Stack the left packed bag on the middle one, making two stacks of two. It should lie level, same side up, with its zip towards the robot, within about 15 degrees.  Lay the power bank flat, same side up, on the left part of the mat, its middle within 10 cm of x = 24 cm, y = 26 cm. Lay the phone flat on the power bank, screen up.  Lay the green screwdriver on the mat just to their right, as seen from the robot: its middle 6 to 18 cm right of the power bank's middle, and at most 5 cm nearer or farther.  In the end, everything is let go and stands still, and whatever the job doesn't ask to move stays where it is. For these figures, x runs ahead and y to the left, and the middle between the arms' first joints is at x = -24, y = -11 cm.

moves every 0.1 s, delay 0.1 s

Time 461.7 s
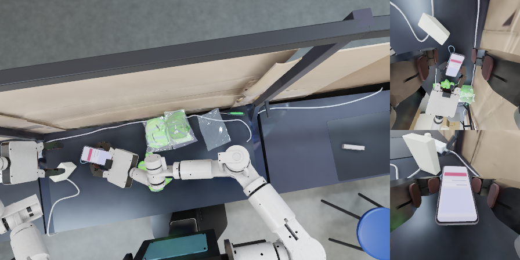C586 R379850245422558523528499596062e543764237 L349820243521598502495498600102e322773186

R501514499
R500511499e505522494
R500506500500500500540e505519496
R501502500499501501540
R500500500500500500540
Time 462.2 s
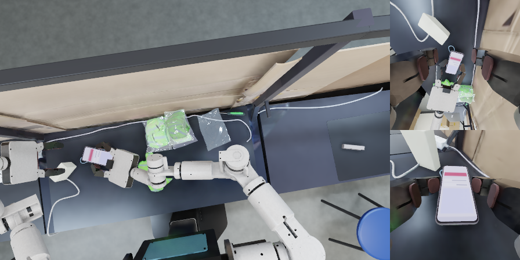C586 R378855245421557523527498596078e543770235 L349820243521598502495498600102e322773186

R500500500500500500508
R500500500500500500507
hold
hold
hold
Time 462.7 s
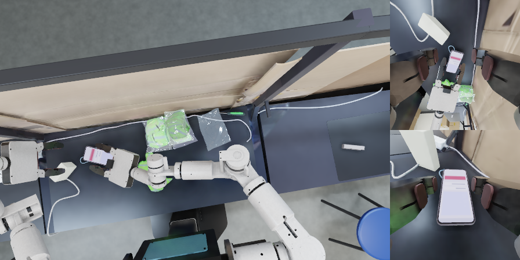C586 R378855245422557523528499596101e544771235 L349820243521598502495498600102e322773186

hold
R505497499
R509493497
R511492498
R511491497e514510504
R512492498e515512503
R511493496
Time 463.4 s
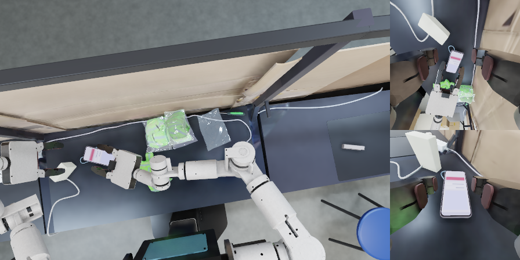C586 R383851243421557523527498596101e548771238 L349820243521598502495498600102e322773186

R511492497
R511491497
R508495499e509507501
R503498500e505509498
hold
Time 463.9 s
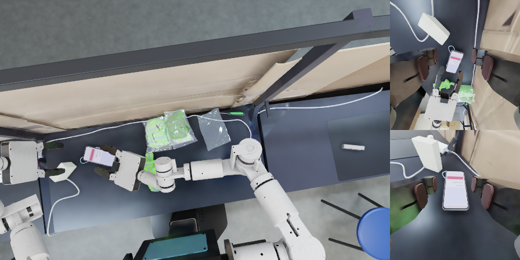C586 R388847242421557523527499596101e553773240 L349820243521598502495498600102e322773186

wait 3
Re500500500
R502499503500502499500e499500499
R504497507499504498500e497500499
R506493510499506498500e497500499
R509491514499508498500e496500498
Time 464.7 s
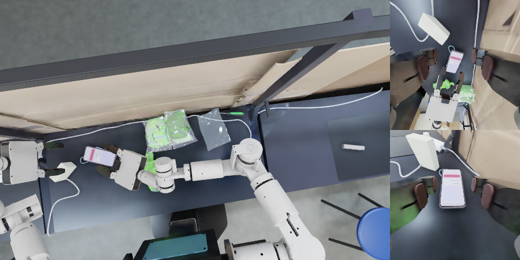C586 R390847245424559527532498595101e553774239 L349820243521598502495498600102e322773186

R512488517498509498500e496500498
R515485520498511498500e495499497
R519483524498514497500e492499496
R523479525497516498500e491499496
R528476527497517499500e493499496
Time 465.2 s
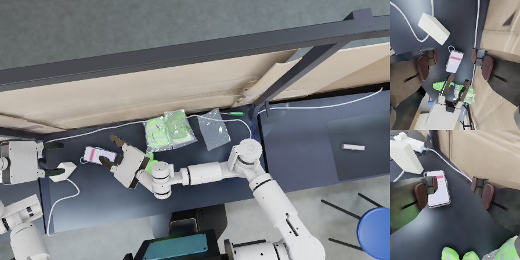C586 R399840256434564540552499586101e550774238 L349820243521598502495498600102e322773186

R534474529497519499500e492499496
R539472529496520499500e491499495
R543471527496521500500e491498495
R549471526496523501500e491498495
R553472521496524501500e490498495
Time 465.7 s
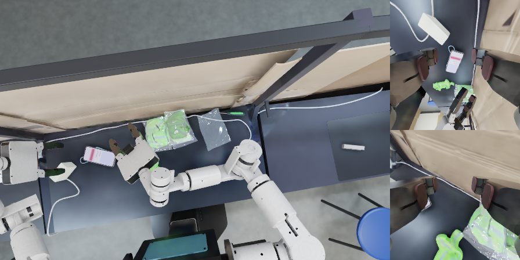C586 R421827272455568557580503560101e546773236 L349820243521598502495498600102e322773186

R556474517495524502500e490498495
R557475512495524503500e492498496
R559478507494524503500e492497496
R557481501494523503500e492497496
R555484497494522503500e492498496
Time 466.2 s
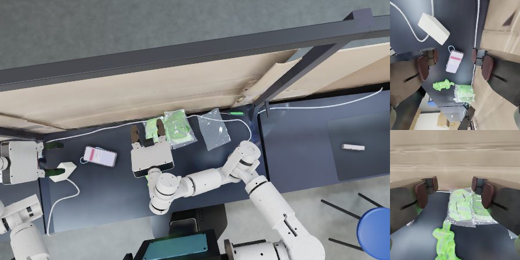C586 R453814280481573565598510517101e542772233 L349820243521598502495498600102e322773186

R552487492494521503500e493498496
R547490489495519503500e494498497
R541491488495517502500e495498497
R535494487495515502500e495498498
R526496488496512502500e497499498
